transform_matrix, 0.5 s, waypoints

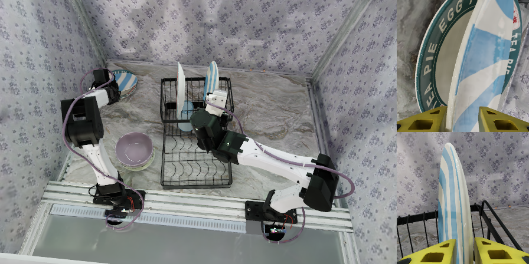R 287 -44 330, 99 -9 -10, -9 -99 -5, 11. L 485 437 73, 67 18 -72, 70 18 70, 19. Camera -195 -22 947, 49 3 -87, 9 -100 1
right matrix: 0.096 -0.092 0.991 0.287 -0.061 -0.994 -0.086 -0.044 0.994 -0.052 -0.101 0.330; gripper: 0.011
left matrix: -0.254 0.696 0.671 0.485 0.967 0.177 0.182 0.437 0.008 0.695 -0.719 0.073; gripper: 0.019

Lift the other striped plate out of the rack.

right matrix: 0.096 -0.091 0.991 0.288 -0.060 -0.995 -0.085 -0.052 0.994 -0.051 -0.101 0.375; gripper: 0.000
left matrix: -0.243 0.809 0.536 0.424 0.970 0.197 0.143 0.407 0.010 0.554 -0.832 0.053; gripper: 0.067
